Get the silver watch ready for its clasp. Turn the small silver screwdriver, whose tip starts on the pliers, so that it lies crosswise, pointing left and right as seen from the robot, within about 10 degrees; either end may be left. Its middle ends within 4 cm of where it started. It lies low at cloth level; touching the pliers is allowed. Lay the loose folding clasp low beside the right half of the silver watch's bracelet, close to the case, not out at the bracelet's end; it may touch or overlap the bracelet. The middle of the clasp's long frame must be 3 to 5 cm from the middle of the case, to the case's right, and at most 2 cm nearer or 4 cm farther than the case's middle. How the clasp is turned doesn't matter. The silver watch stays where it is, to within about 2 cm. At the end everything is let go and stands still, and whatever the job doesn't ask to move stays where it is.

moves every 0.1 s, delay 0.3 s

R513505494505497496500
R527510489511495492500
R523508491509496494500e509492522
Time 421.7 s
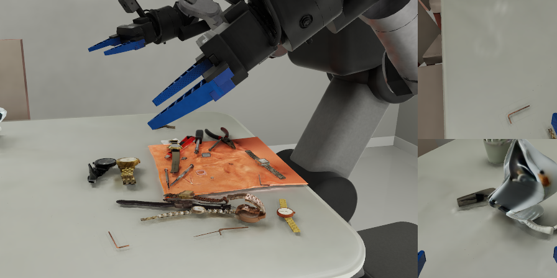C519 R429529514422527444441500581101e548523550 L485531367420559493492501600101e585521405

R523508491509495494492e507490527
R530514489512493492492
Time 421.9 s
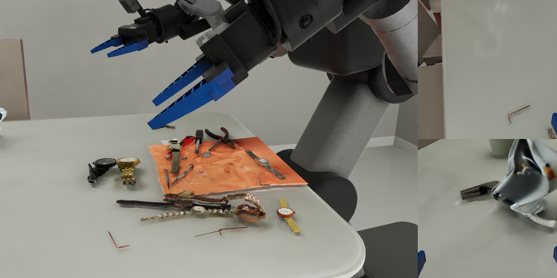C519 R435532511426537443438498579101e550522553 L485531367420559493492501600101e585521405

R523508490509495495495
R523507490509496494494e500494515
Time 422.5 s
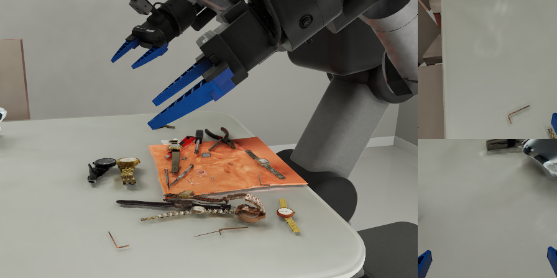C519 R451538505440560447430493571089e551518562 L485531367420559493492501600101e585521405

R522505487507495494500e486494515
R520505489508495495495e482492518
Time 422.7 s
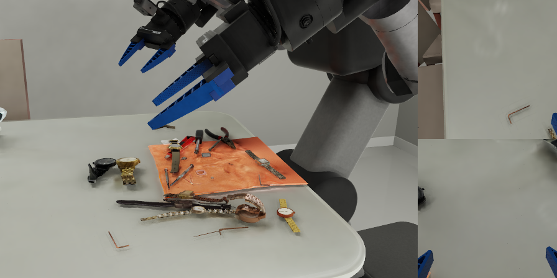C519 R454540505443565449428491569087e549518562 L485531367420559493492501600101e585521405

R529510489512493493500
R521505489508494495500
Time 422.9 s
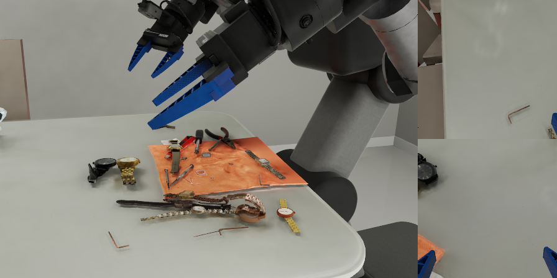C519 R459541502449570451425492566085e547517565 L485531367420559493492501600101e585521405

R521505488508495495500e472493510
R527509488511494492500e443472532
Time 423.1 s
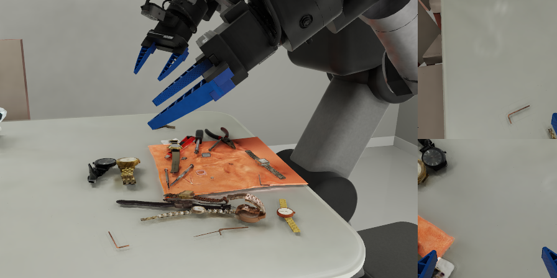C519 R466544500455578456422490562081e544516566 L485531367420559493492501600101e585521405

R521506489509493495500
R520507492511493496492
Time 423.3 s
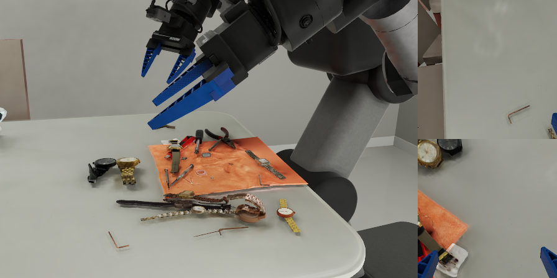C519 R470546498460582459421491560080e537514569 L485531367420559493492501600101e585521405

R528509487511493493492e416449507
R519506492510492496495
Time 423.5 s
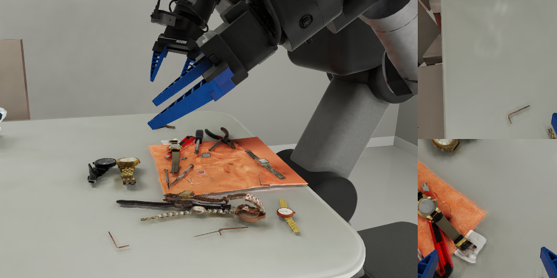C519 R475547496466586463417491556080e526509574 L485531367420559493492501600101e585521405

R517506493510493496495
R527509489511494492495e437461466
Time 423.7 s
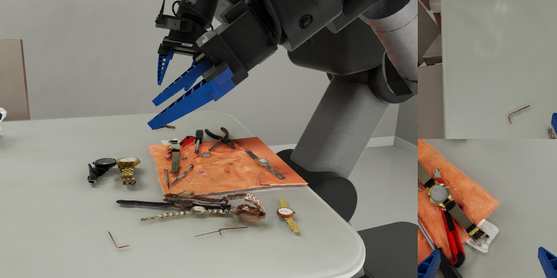C519 R482550493474592470414493551073e509499576 L485531367420559493492501600101e585521405

R516505492509494496500e453468469
R512504491509494497495
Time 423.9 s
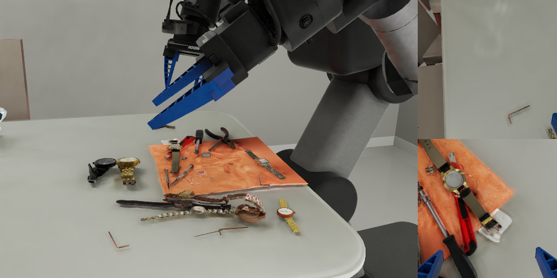C519 R486551492479594473413494549071e500493573 L485531367420559493492501600101e585521405

R521507490510495494500
R519506488508494495500e474484460
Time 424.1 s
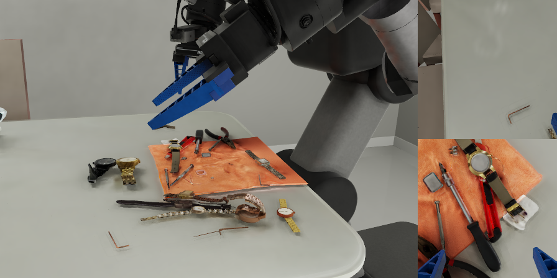C519 R491553490484596479411494545068e490488567 L485531367420559493492501600101e585521405

R508503493504496498500
R507502495504497499500
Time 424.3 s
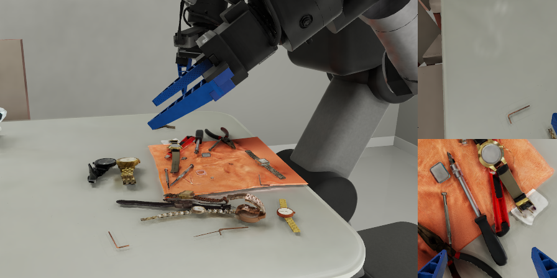C519 R496555489490599487409496542064e484484559 L485531367420559493492501600101e585521405

R511504495505498497500e491493478
R511503494504497497500e490489478
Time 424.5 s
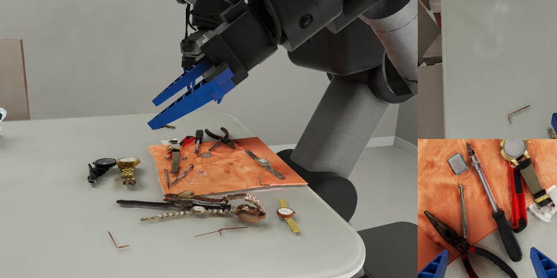C519 R498556487492599490408497539064e481482553 L485531367420559493492501600101e585521405

R506502495503498499500
R506502496502498498500
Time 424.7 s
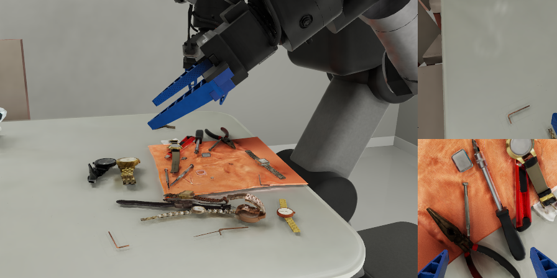C519 R501557486495600493407498538064e479481549 L485531367420559493492501600101e585521405

R506502497502498498500e494488486
R505502497502499499500e492484484
